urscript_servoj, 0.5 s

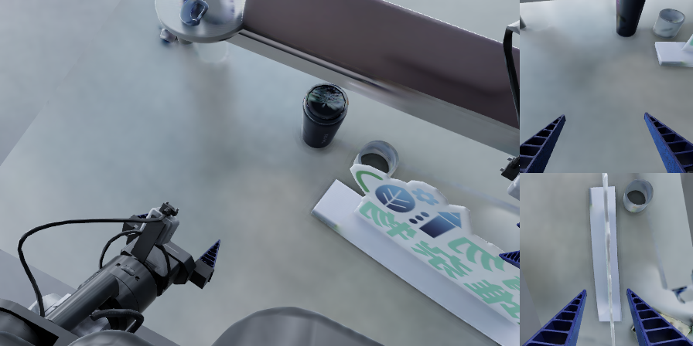R joints -65 -70 37 -98 -95 94 -124, 397 -229 272, 3 28 -96, 97 -23 -4, 54. L joints 49 17 -11 -142 11 29 94, 249 220 104, 81 -12 -58, -14 -99 0, 103. Camera 132 33 875, 32 15 -94, 43 -90 0
servoj([-1.1428, -1.2154, 0.6486, -1.7026, -1.6605, 1.6420, -2.1608]) # right
rq_move(123) # right
servoj([0.8502, 0.2935, -0.1969, -2.4701, 0.1944, 0.5109, 1.6335]) # left
rq_move(0) # left

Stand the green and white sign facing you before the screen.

servoj([-1.2291, -1.2012, 0.7393, -1.6247, -1.6761, 1.6558, -2.2061]) # right
rq_move(125) # right
